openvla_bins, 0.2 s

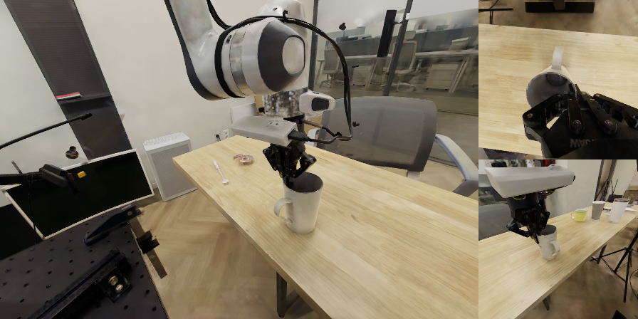R 117 58 464, 14 90 42, -64 -24 73, 6. Camera 385, -10 -88 -47

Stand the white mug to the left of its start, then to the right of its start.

127 123 124 128 128 128 0
